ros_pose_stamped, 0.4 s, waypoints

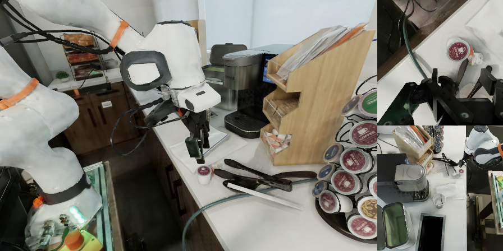R 394 -173 422, 11 -7 -99, 68 74 2, 66. Camera 199 -551 762, 34 80 -49, 90 -43 -10
pose: {position: {x: 0.3944, y: -0.1729, z: 0.4223}, orientation: {x: 0.364, y: 0.929, z: -0.014, w: 0.067}}
gripper: {position: 0.0665}

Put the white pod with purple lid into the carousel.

pose: {position: {x: 0.3916, y: -0.1555, z: 0.4111}, orientation: {x: 0.386, y: 0.920, z: -0.029, w: 0.063}}
gripper: {position: 0.0663}
